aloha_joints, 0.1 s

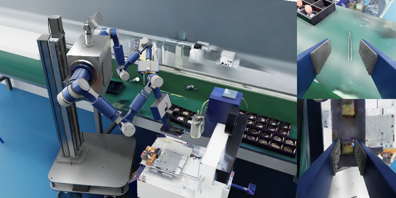R joints -49 92 59 -100 4 123 51, 464 -185 174, 32 -12 -94, -35 -94 1, 24. L joints -97 -89 62 -123 -65 132 68, 297 316 136, 6 -76 -64, -100 -8 0, 50. Camera 496 -1560 1296, -9 82 -56, 99 10 0
[-1.693, -1.545, 1.074, -2.148, -1.138, 2.302, 1.188, 0.58, -0.853, 1.601, 1.037, -1.738, 0.073, 2.150, 0.882, 0.28]

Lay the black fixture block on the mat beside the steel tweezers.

[-1.693, -1.545, 1.074, -2.148, -1.138, 2.302, 1.188, 0.58, -0.853, 1.618, 1.014, -1.726, 0.079, 2.134, 0.870, 0.00]
